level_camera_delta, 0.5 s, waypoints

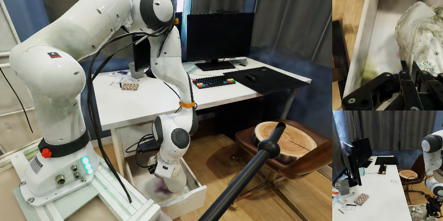R -38 709 612, -26 89 37, 84 2 54, 11. Camera 523, 0 52 86, 100 0 0

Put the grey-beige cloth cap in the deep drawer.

R497635509503501500489
